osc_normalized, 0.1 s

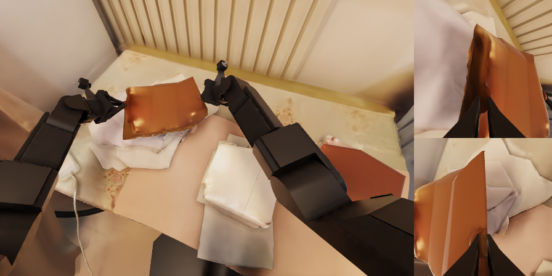R 687 41 210, 45 56 -69, 15 -81 -56, 9. L 652 329 211, 64 -46 -62, 15 -72 68, 9. Base. Camera 218 26 710, 51 0 -86, -1 -100 -1

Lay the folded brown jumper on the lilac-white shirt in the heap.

[0.000, 0.000, 0.000, 0.000, 0.000, 0.000, 1.00, 0.000, 0.000, 0.000, 0.000, 0.000, 0.000, 1.00, 0.002, -0.008, 0.016]
